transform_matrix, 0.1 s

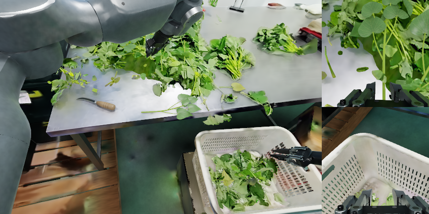R 334 -516 -69, 46 46 -76, 60 -79 -11, 34. L 697 23 170, 45 27 -85, 52 -85 0, 25. Camera 105 41 556, 62 -10 -78, -7 -100 7
right matrix: 0.654 0.603 0.456 0.334 0.410 -0.790 0.457 -0.516 0.636 -0.112 -0.764 -0.069; gripper: 0.034
left matrix: 0.726 0.523 0.446 0.697 0.446 -0.852 0.274 0.023 0.524 0.000 -0.852 0.170; gripper: 0.025

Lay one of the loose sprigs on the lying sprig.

right matrix: 0.654 0.603 0.456 0.334 0.409 -0.790 0.457 -0.516 0.636 -0.112 -0.763 -0.069; gripper: 0.035
left matrix: 0.729 0.518 0.449 0.699 0.438 -0.856 0.275 0.023 0.526 -0.004 -0.850 0.164
